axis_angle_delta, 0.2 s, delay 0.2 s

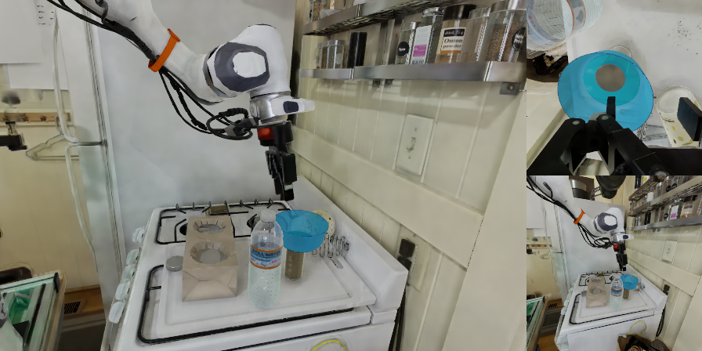R 591 -33 251, 11 -21 -97, 23 96 -19, 60. Camera 265 -541 501, 44 83 -33, 89 -45 5

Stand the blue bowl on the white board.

position: 1.9 0.6 -1.6; rotation: -0.89 -0.33 0.32 1.6
